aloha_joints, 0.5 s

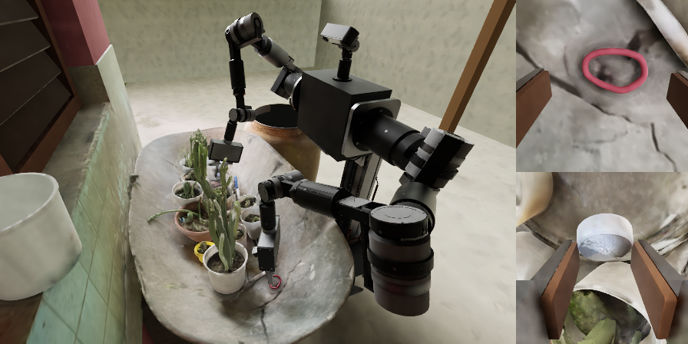R joints 32 108 -53 -103 -88 -30 27, 466 -169 106, 31 3 -95, -95 4 -31, 28. L joints -17 58 30 -117 -95 74 -49, 426 380 89, -3 14 -99, -50 -86 -10, 62. Camera 630 815 791, -28 -78 -56, -94 34 0
[-0.305, 1.007, 0.522, -2.040, -1.665, 1.286, -0.858, 0.84, 0.556, 1.888, -0.927, -1.805, -1.542, -0.522, 0.465, 0.38]

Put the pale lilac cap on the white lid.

[-0.305, 1.007, 0.522, -2.040, -1.665, 1.286, -0.858, 0.85, 0.302, 1.837, -0.936, -1.621, -1.747, -0.589, 0.461, 0.33]
